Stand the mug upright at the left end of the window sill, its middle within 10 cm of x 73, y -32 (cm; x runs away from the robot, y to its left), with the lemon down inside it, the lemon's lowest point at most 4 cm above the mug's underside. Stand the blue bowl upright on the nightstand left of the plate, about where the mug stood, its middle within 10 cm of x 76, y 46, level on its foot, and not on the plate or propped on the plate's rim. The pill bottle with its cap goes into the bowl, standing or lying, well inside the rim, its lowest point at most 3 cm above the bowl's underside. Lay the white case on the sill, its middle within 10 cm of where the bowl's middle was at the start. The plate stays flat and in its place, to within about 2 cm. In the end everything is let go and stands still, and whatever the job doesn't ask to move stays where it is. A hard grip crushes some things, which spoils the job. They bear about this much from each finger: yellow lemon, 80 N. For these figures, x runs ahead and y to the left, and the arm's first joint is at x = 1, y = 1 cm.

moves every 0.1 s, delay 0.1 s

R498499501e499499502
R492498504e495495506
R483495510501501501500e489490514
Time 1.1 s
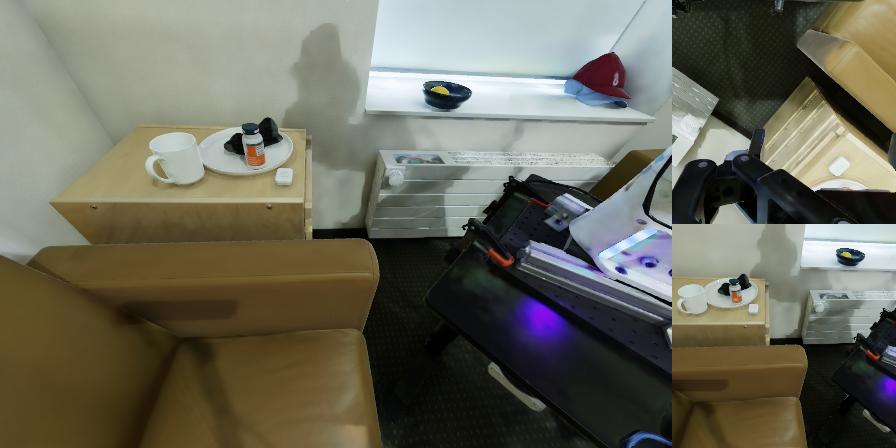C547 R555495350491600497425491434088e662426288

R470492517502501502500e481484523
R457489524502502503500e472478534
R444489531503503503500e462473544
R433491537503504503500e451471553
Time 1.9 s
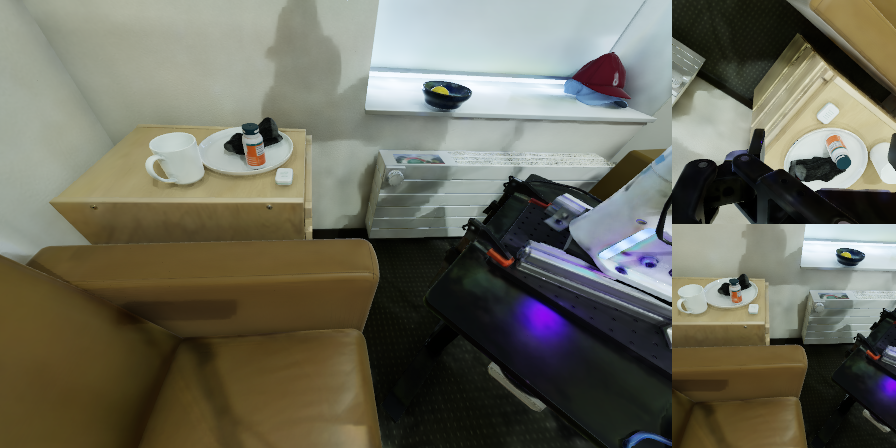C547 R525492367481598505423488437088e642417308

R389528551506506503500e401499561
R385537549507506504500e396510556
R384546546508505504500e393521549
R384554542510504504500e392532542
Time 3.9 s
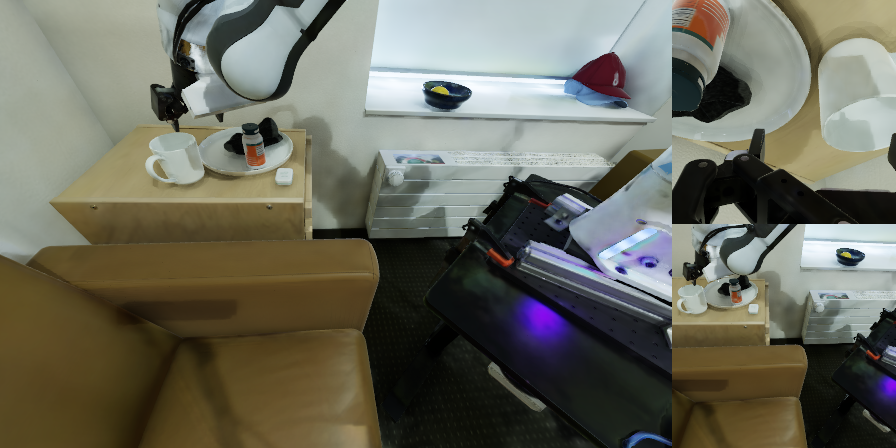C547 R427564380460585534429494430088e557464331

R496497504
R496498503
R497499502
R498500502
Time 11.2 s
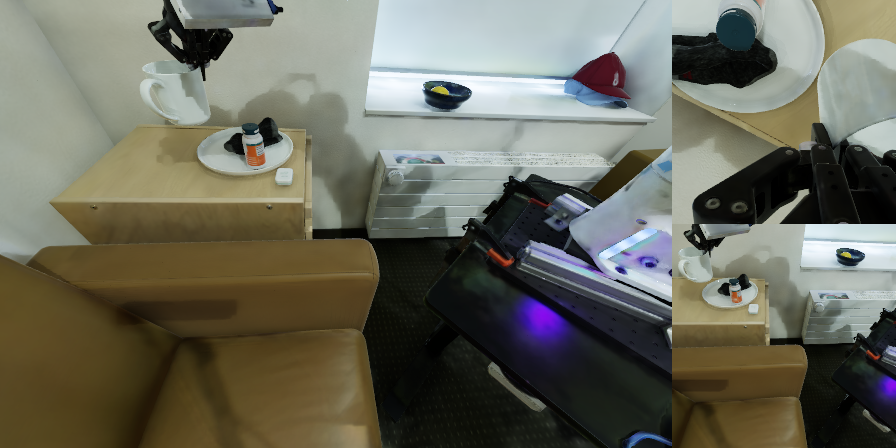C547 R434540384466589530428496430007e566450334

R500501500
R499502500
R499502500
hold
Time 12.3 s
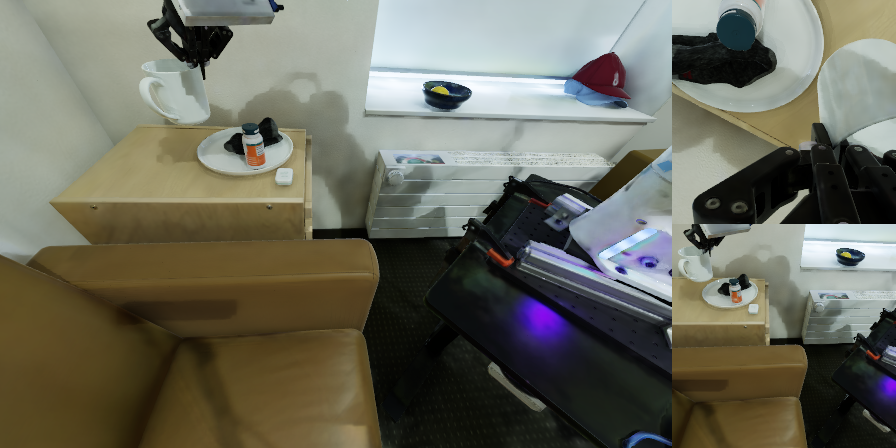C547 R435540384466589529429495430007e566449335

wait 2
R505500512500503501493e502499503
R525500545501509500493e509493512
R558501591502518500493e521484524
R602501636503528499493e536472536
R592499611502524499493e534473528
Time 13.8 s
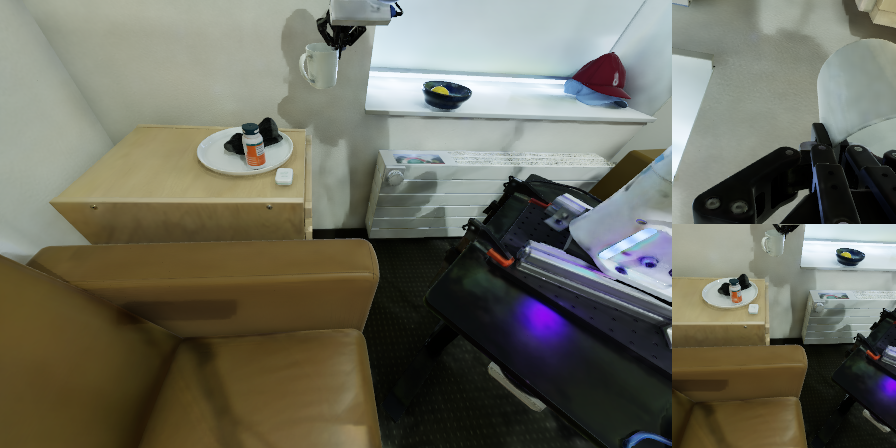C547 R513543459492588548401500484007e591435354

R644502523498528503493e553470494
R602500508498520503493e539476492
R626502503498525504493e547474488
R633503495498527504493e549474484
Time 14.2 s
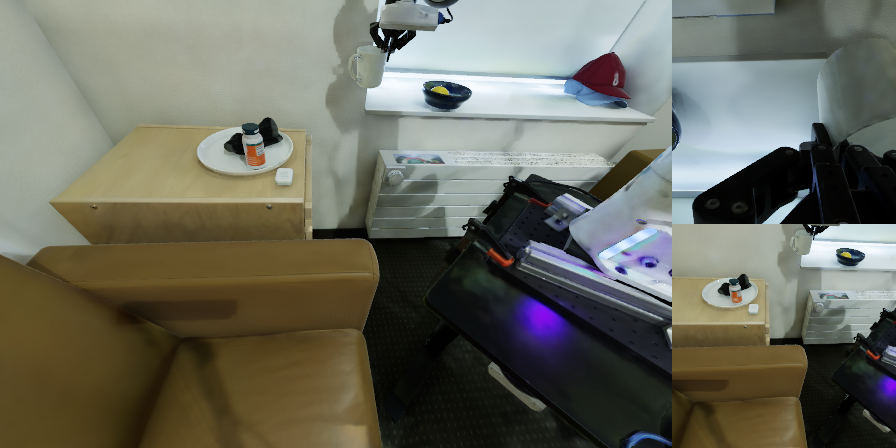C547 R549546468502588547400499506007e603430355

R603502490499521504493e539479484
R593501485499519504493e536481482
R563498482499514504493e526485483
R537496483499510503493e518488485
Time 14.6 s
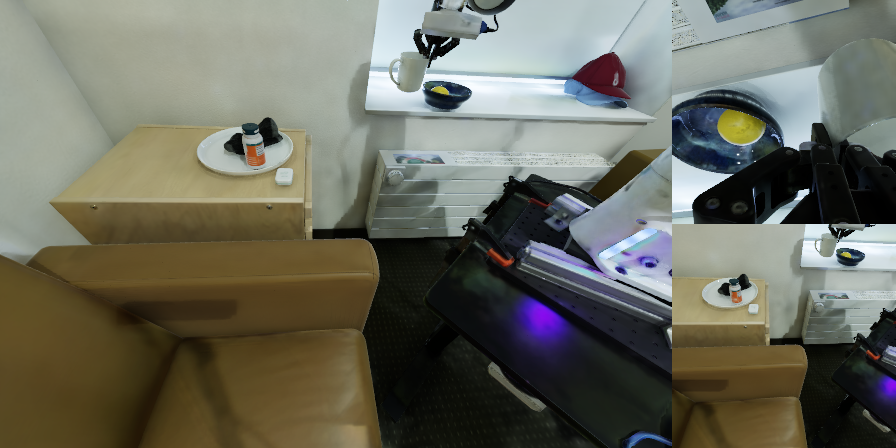C547 R579548467509589545403497525007e613426354

R519494487500507502493
R508493491501504502493
R504494493501504502493
R504494494501503502493
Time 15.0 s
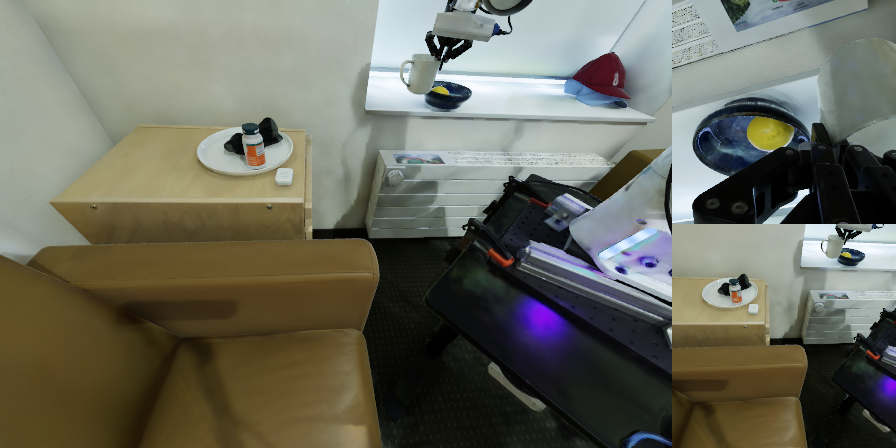C547 R583548465510589544404496528007e615424352

R504494495500503501493
R504494496
R503495497
R503497498
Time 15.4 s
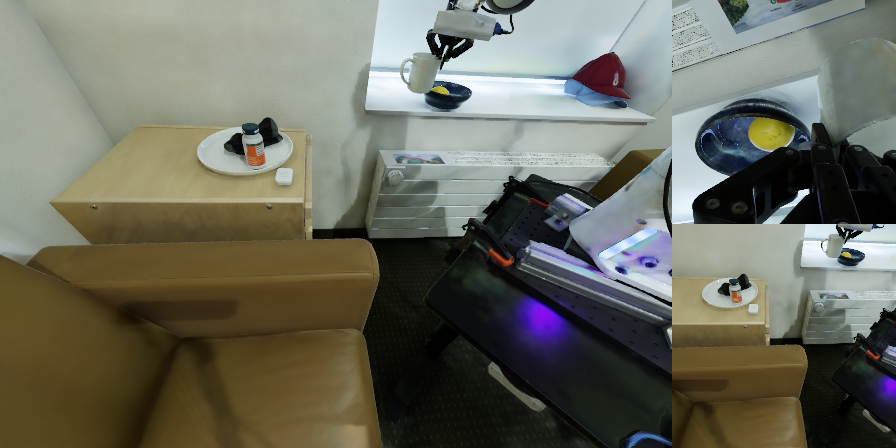C547 R583547464509589545405495530007e616424351

R503500499
R503501500
R502501500
hold
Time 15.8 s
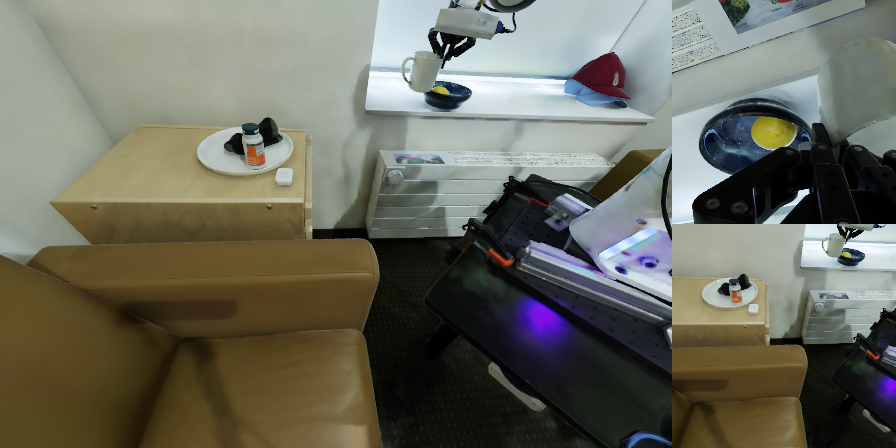C547 R584547464509589545405495530007e617423350

hold
hold
R498500501
R499500502
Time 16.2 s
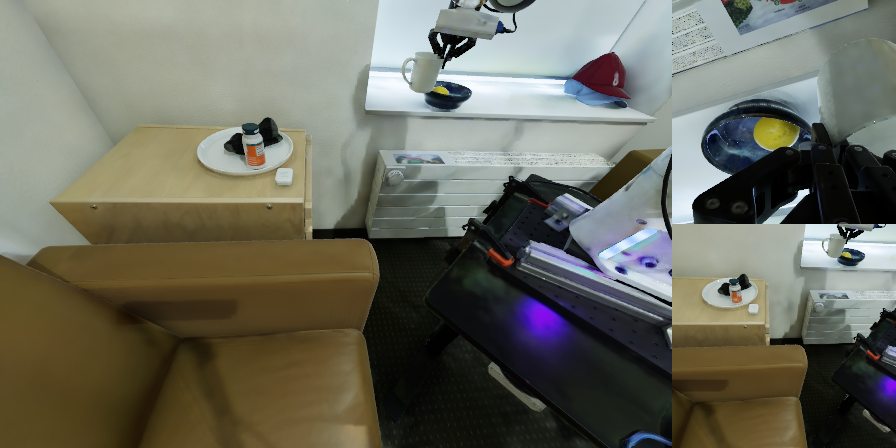C547 R584547463510589544405495531007e616423350

R499500502
R500500502
R499500502
R499500502
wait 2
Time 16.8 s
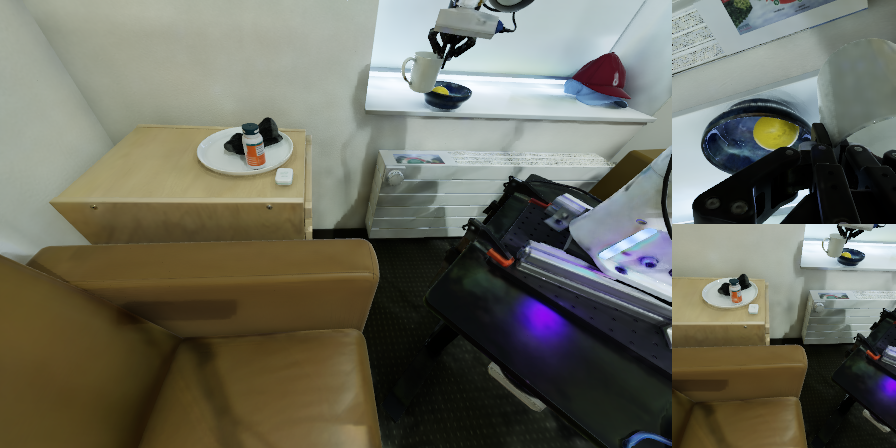C547 R584547464510589544405495531007e616423351

hold
R498504508
R496506516
R493510529
R491514541
R490516543
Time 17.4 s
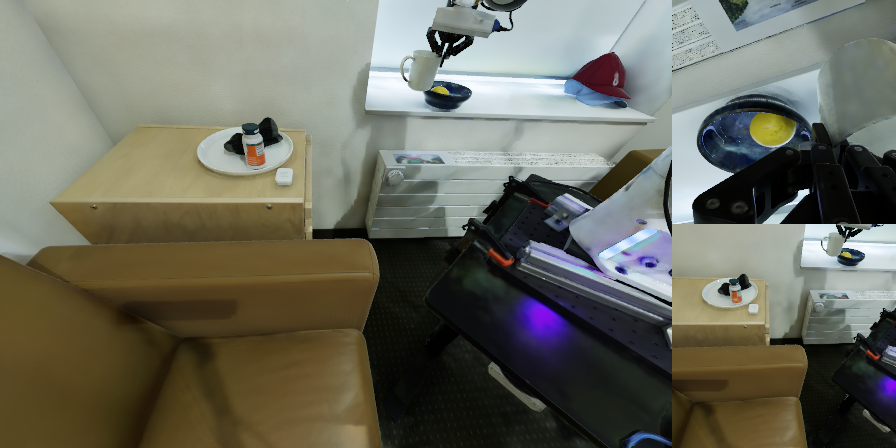C547 R583547468510589544405495532007e614425354

R489519548
R488521550
R488521553
R491518540
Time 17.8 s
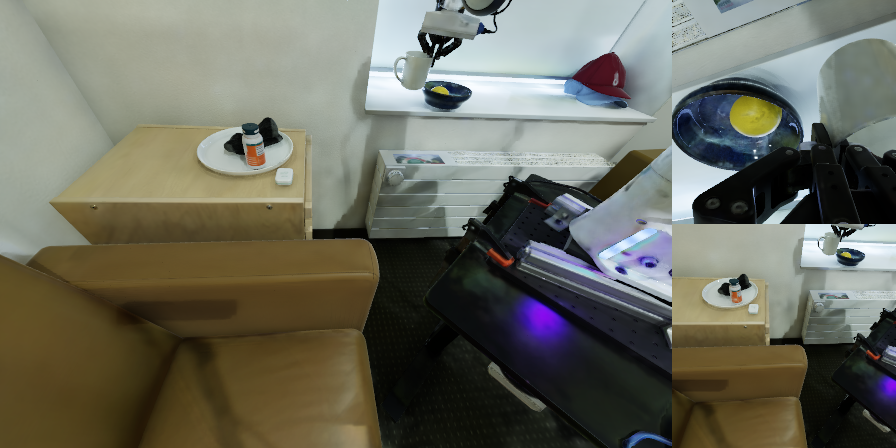C547 R580550481510589544405495532007e610431362

R491519541
R490521542
R489522546
R491520538
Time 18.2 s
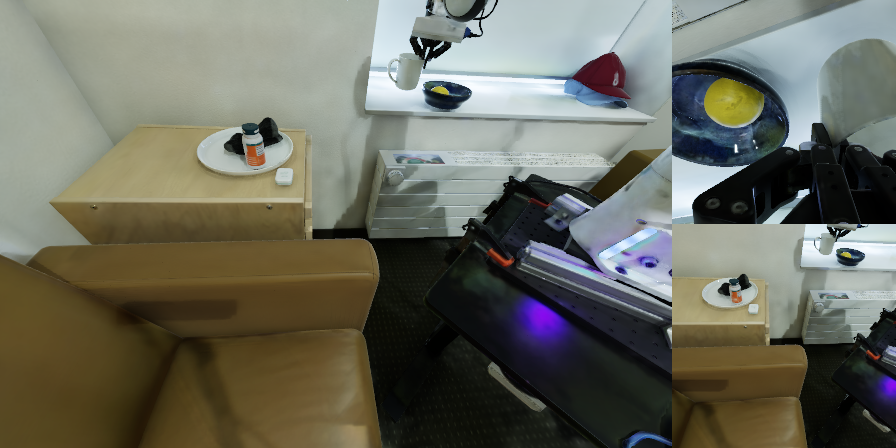C547 R578554491511589544405496531007e608438369

R493525533
R495528527
R496529523
R497527520
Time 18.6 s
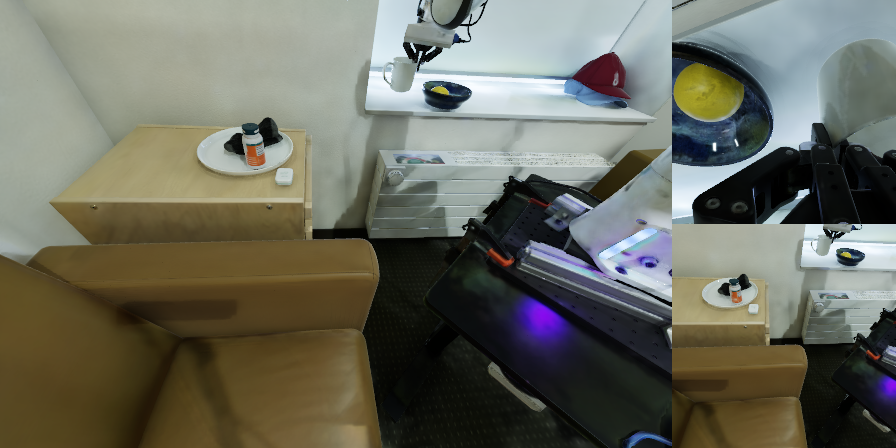C547 R576559498511589545405496531007e606445375

R497524518
R498519514
R499517511
R500516508
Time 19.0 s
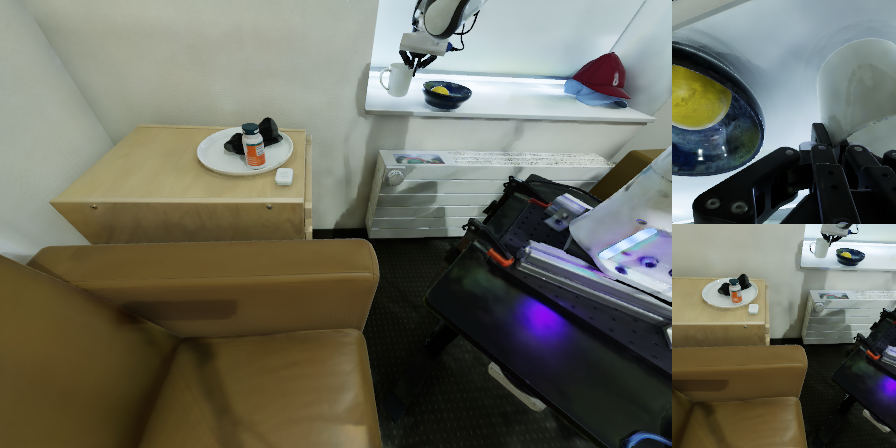C547 R575564502511589545405496531007e604450378

R500516505
R501517504
R501518504
R501516504
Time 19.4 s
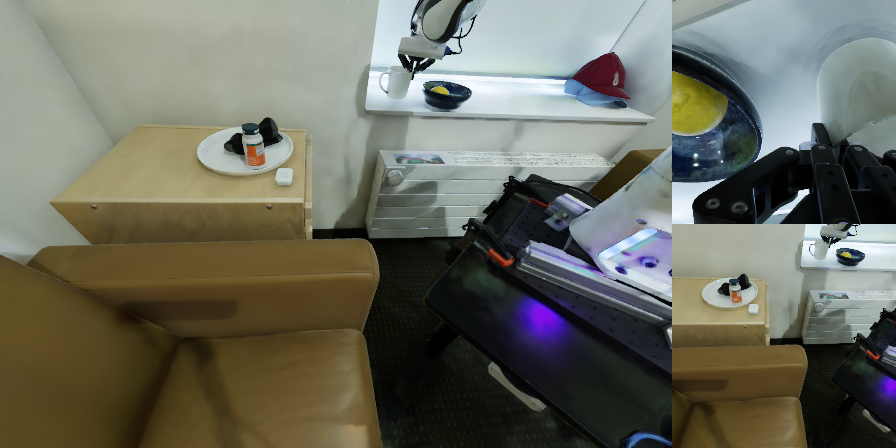C547 R575566502512589544405497531007e604451380

R500512505
R500509505
R500508505
R501507504
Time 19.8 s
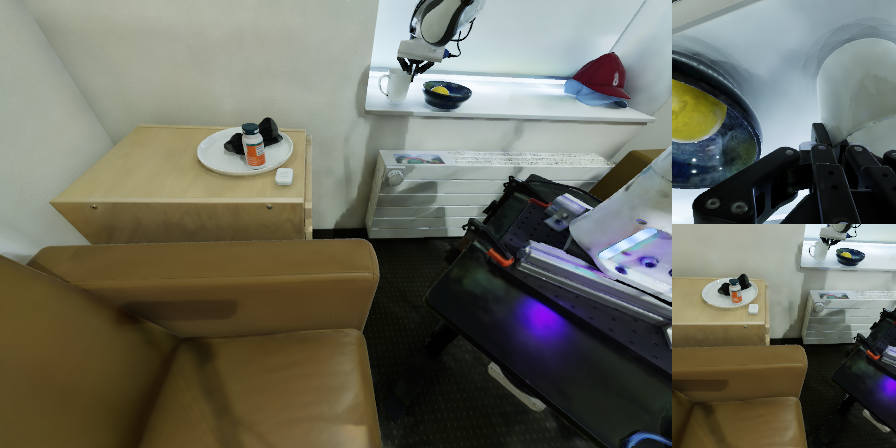C547 R575567502512589544405497531007e604452380

R501508504501499503533
R500507504501499503533
R500506503501499502531
R500506500500499501521
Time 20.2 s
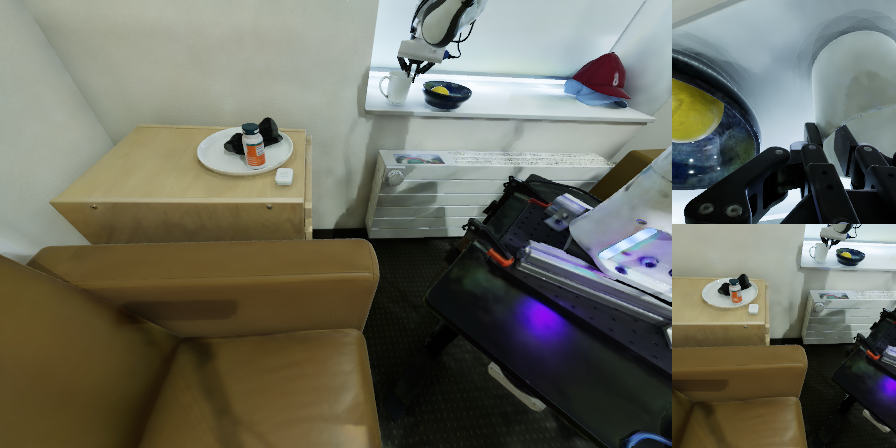C547 R576568503510589545405494531027e605453381

R499506498499499500512
R499505497
R499502498
hold
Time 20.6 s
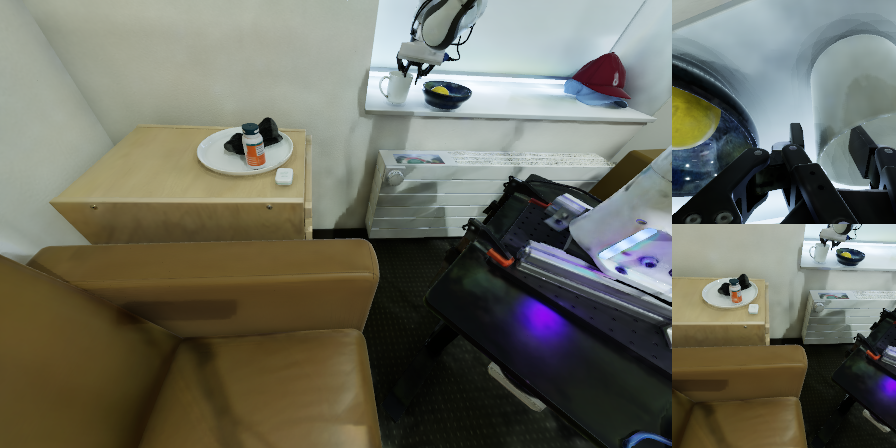C547 R575570503509589544405494531040e605454382

hold
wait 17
R501492496498502500500
R500485492496504501500
R501471485491508503500
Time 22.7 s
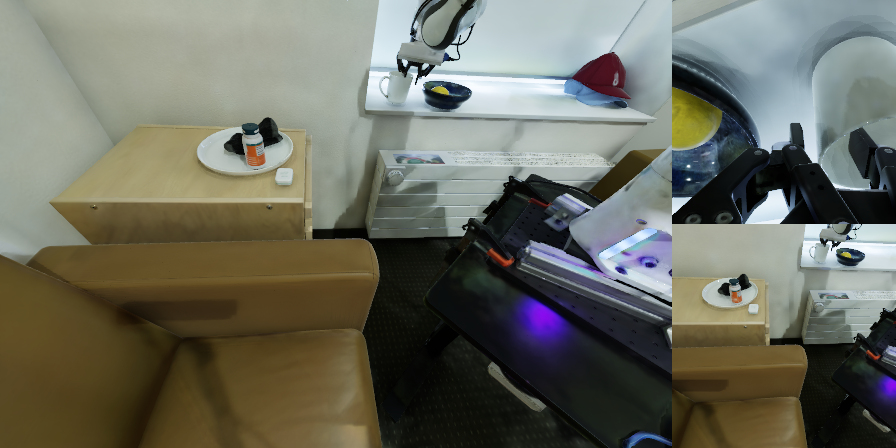C547 R576569503510590543405496531040e606452381

R500460478487512506500
R514465480484513508514
R528474485483514509514
R528488490487511508511
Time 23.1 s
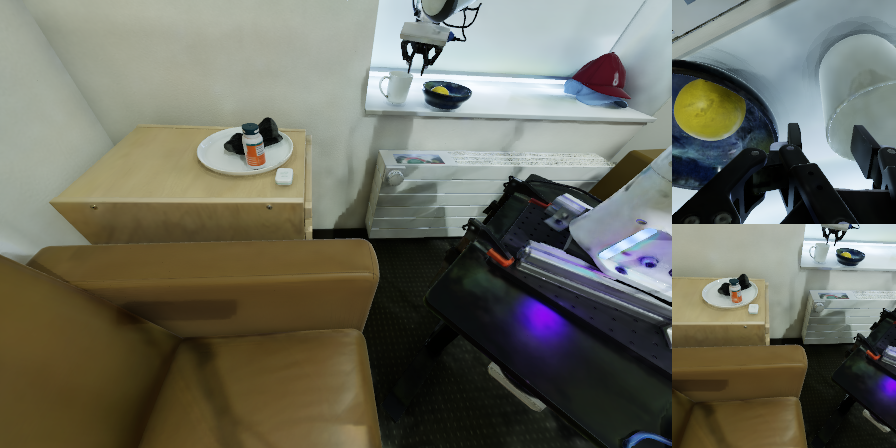C547 R580558498511595529410497544052e610448379

R533501497488510508518
R533510499488510508516
R534512501488510508516
R522511504491507507508
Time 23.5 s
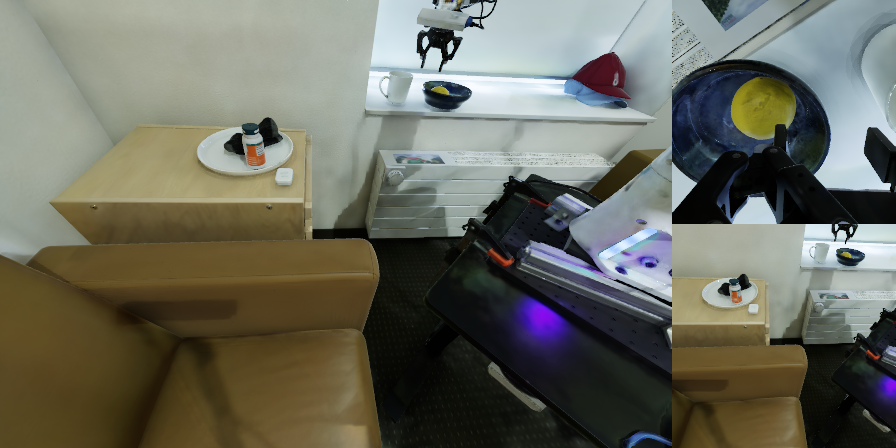C547 R593558496509598517416498554069e616447380

R519511507492507507514
R516512507493506506513
R514512507493506506512
R513511507494506506500
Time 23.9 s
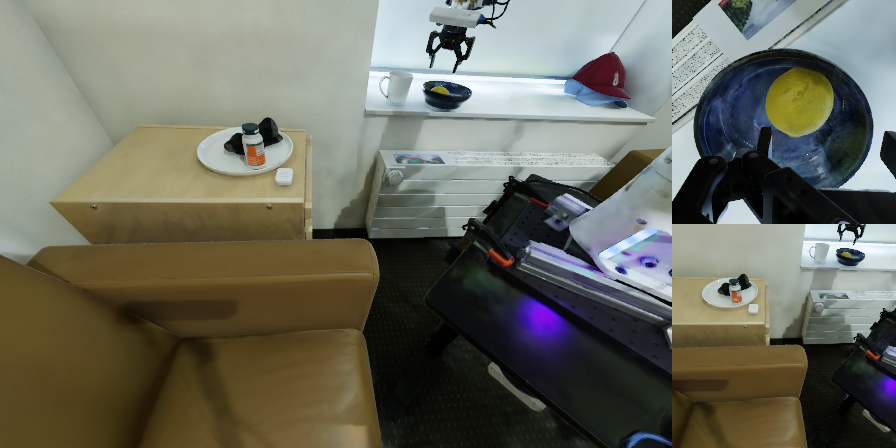C547 R602559496506599509419500559083e620449382

R510510507494505506500
R506509507496504505500
R503509507496504505505
R501508507497503505505
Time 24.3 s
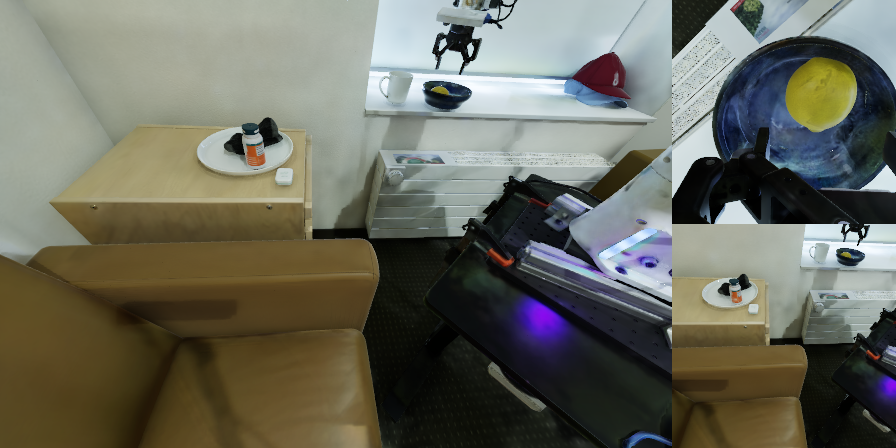C547 R607560497505600504422501562084e622451384

R501508506497503505500
R501508506497503504500
R502508506497503504500
R500508506498503504500
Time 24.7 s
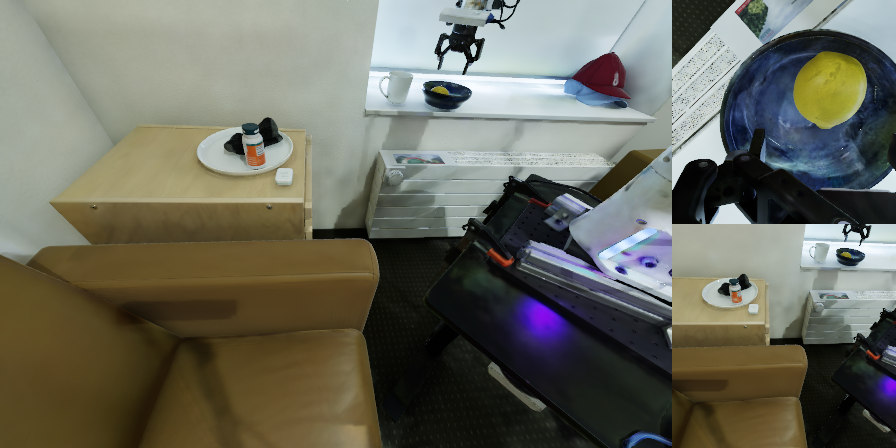C547 R609561497504600501423502564088e623452385

R498507506499502504500
R495507505499502504500
R494506504499501504500
R493506504500501504500
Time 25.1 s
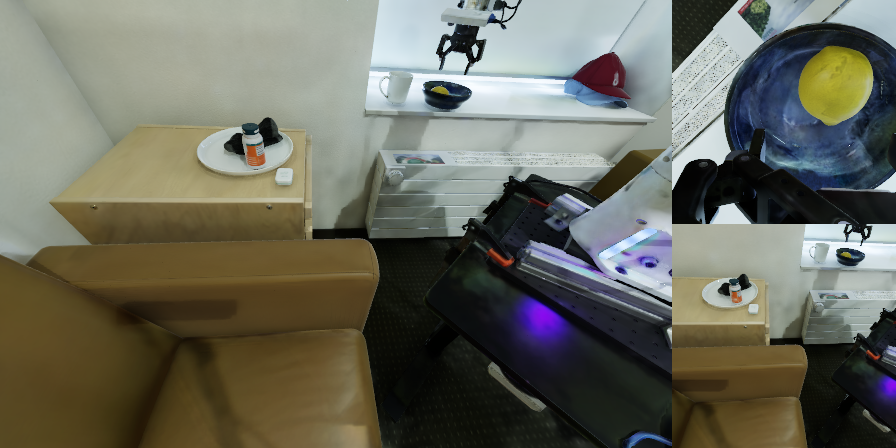C547 R610561497503600500424502565088e624454386

R493506504500501503500
R495505504
R497504504
R498502503
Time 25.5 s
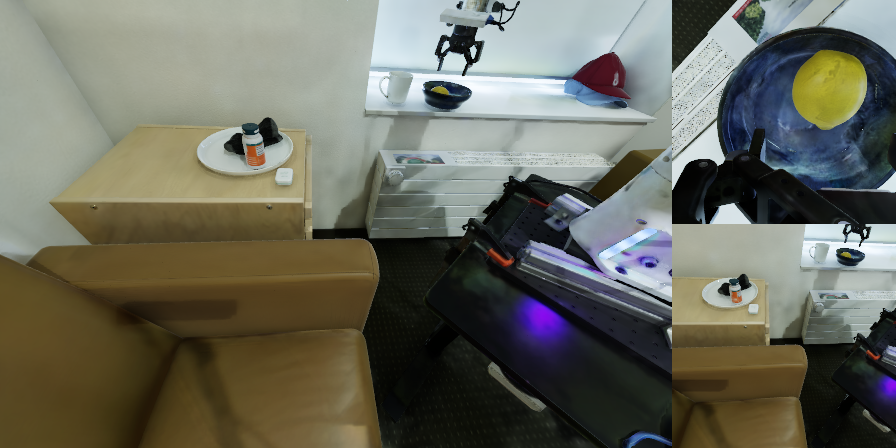C547 R609562498501600500424501565088e624455387

hold
hold
hold
hold
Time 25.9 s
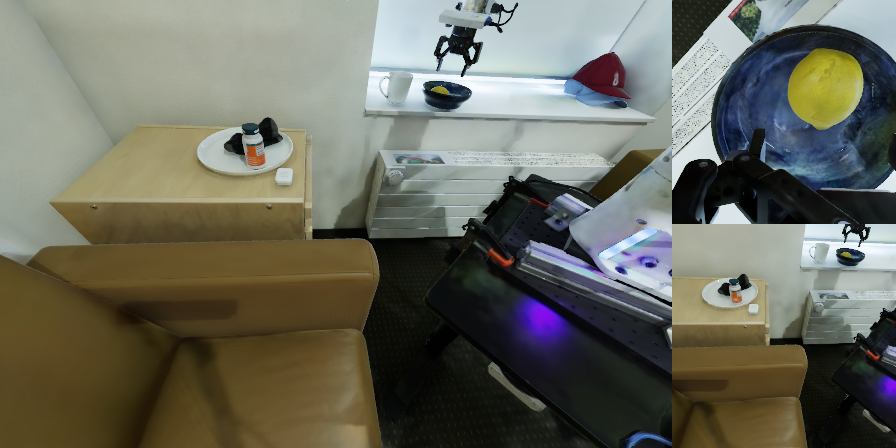C547 R608563499500600500424500566088e624456387

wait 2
R498507500
R496514500
R495523501
R495528502
R496528504
R497525506
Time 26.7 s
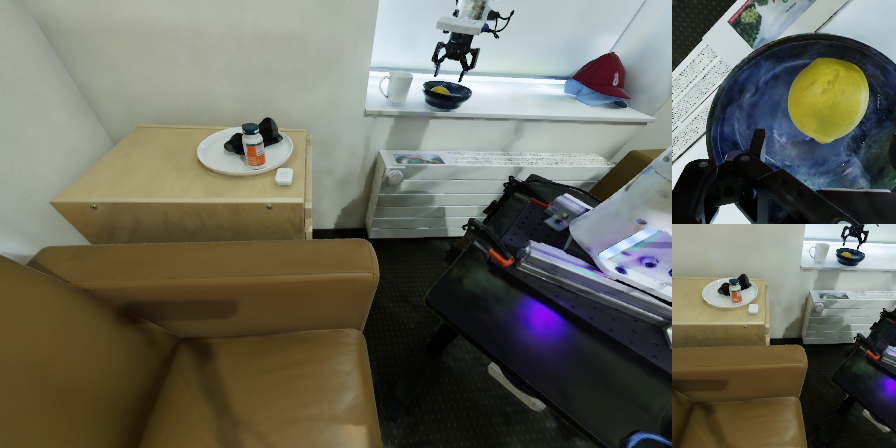C547 R607569497500600498424501565088e624458389

R497519507
R498515507
R498512507
R498511506
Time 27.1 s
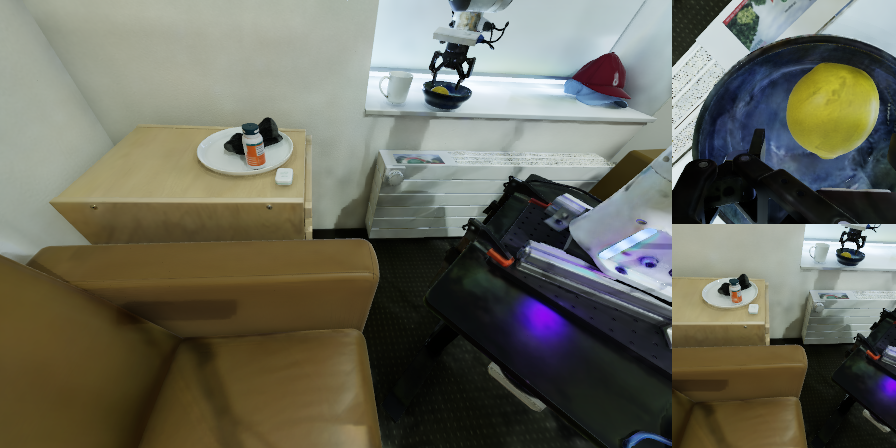C547 R607574498500600498424501565088e624461390

R498511506
R498512505
R498510505
R499507505
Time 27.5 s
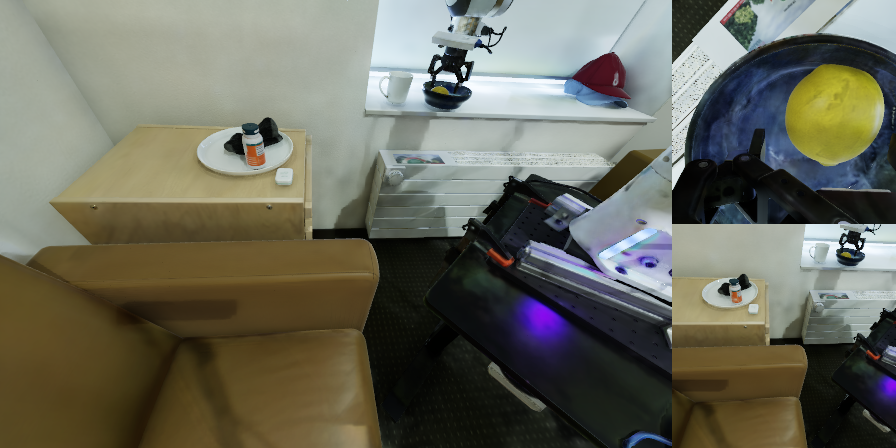C547 R607577498499600498424501565088e624462391

R499504505
R499502506
R499501505
R499502505
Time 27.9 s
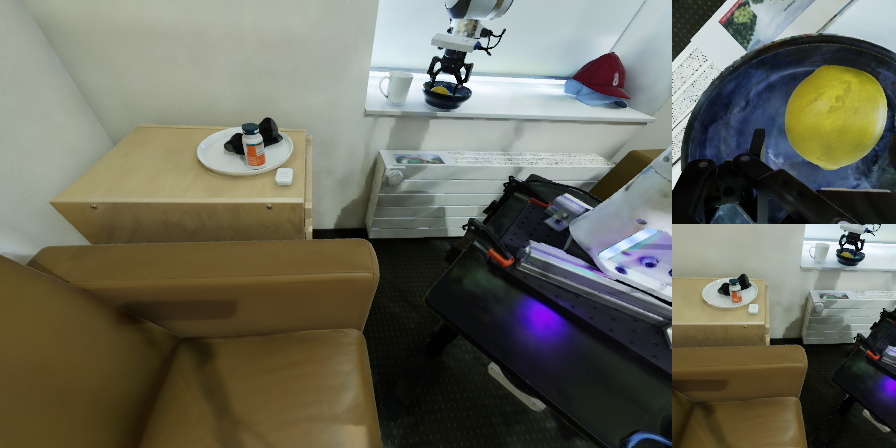C547 R607577498499600498424501565088e624463391

R499502504
R500502502
R501501502
R502500501
